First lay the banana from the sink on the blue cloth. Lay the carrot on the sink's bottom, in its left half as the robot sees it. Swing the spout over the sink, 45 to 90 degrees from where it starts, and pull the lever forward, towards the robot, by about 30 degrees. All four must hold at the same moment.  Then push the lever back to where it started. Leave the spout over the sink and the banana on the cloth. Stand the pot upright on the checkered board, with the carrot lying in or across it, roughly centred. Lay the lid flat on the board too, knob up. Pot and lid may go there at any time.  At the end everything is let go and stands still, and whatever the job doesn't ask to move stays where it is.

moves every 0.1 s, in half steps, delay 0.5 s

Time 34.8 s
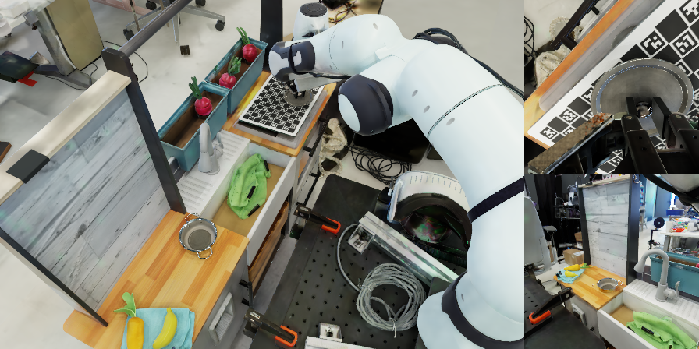C553 R534713496498598522406506466018e563605376

R495508509
R495508506
R495508506
R497506503
R497504503
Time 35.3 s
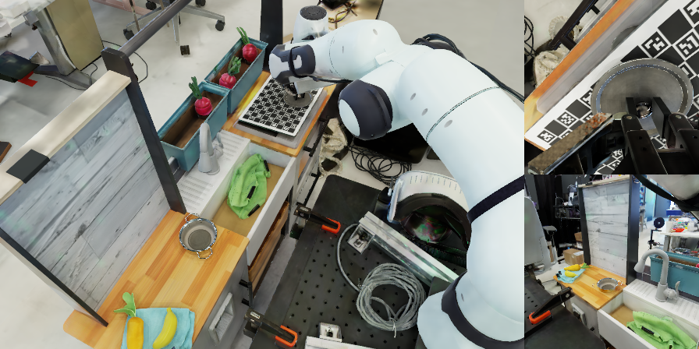C553 R534714496498598522406506466018e564608376

hold
hold
hold
hold
hold
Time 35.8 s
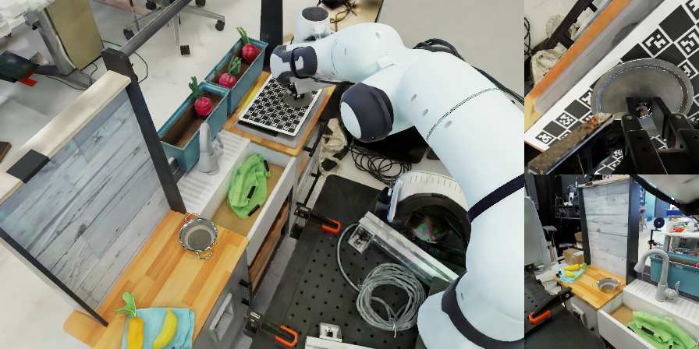C553 R533715497496597522406504466018e565610376

R501500498500500500519
R500500497500500500519
R501500498500500500519
R501500498500500500511
hold
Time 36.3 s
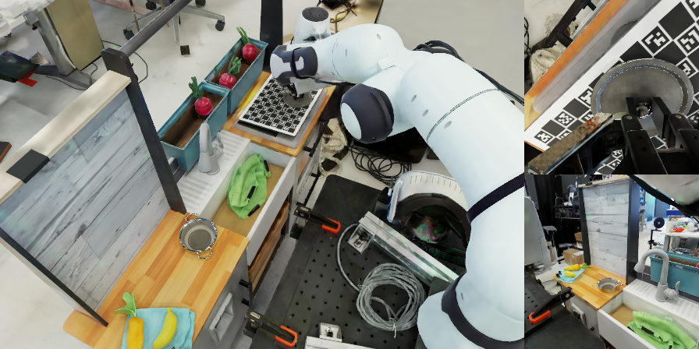C553 R533715497496597523406504466018e565610376

hold
hold
hold
hold
hold
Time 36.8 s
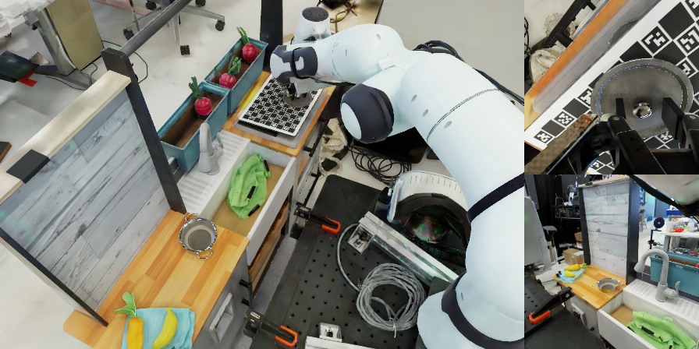C553 R533715497496597523406504466037e565610376

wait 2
R499472494
R500448487
R492432465
R484424443494500501500
R473440416492500501500
R467460398489500501500
R466478387487500503500
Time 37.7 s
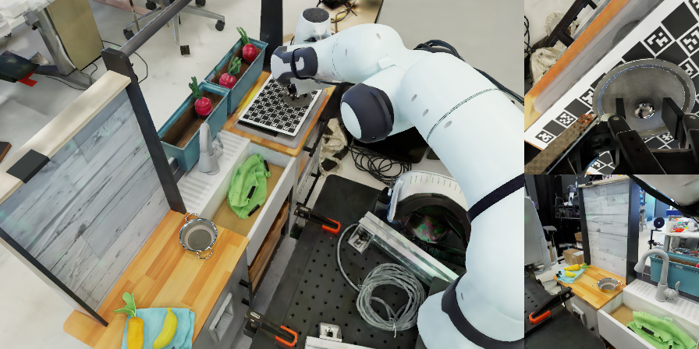C553 R534714498496597524406505466037e564606376

R467488385487500503500
R470490388490502502500
R471488394492502504500
R471484396492502504500
R470484398492502504500
